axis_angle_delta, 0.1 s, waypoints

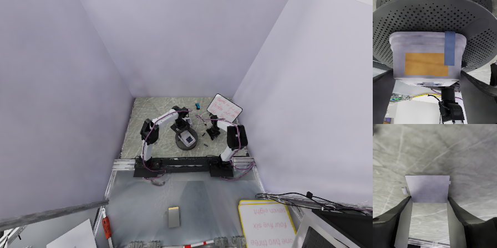R 250 -280 13, 2 1 -100, 59 -81 0, 44. L 242 9 120, -16 -13 -98, 67 -74 -1, 84. Camera -160 12 972, 50 -3 -87, 1 -100 3

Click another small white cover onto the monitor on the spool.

right position: -0.7 2.4 6.3; rotation: 0.18 0.11 -0.98 13.3; gripper: 3.4
left position: 0.1 1.2 -2.7; rotation: 0.99 0.10 0.06 5.5; gripper: 4.3
